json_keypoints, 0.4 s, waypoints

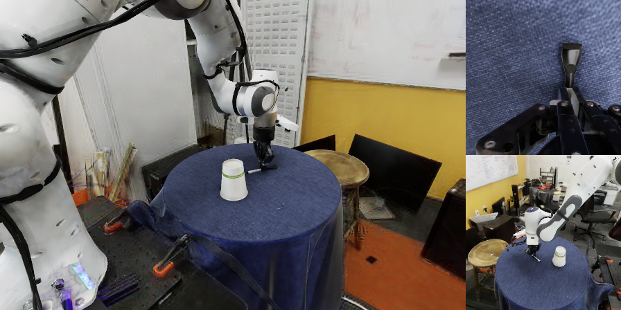R 644 -48 16, 0 0 -100, -54 -84 0, 9. Camera -51 -476 475, 69 57 -45, 62 -78 -3
{"arm": {"points": [643.3, -47.7, 135.9, 651.5, -35.6, 15.9, 635.8, -60.3, 15.9]}}

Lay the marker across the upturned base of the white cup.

{"arm": {"points": [603.9, -49.1, 251.0, 610.7, -42.0, 131.0, 596.7, -56.5, 131.1]}}
